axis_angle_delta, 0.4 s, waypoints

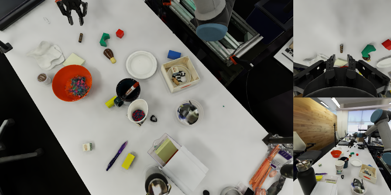R 548 -371 87, 35 39 -85, -75 67 0, 39. Camera 646 306 806, -18 -22 -96, -79 61 0

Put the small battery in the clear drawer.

position: 1.2 1.4 -6.3; rotation: 0.02 -0.04 -1.00 1.0; gripper: 3.9
